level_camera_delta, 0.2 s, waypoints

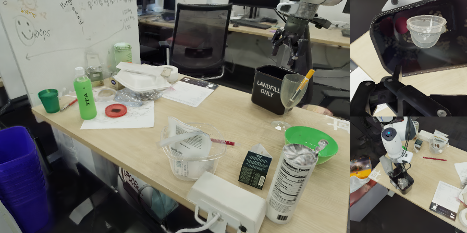R 429 298 906, -13 99 6, 35 10 -93, 90. Camera 522, 1 53 85, 100 -2 0

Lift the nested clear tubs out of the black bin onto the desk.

R505509506498496499501
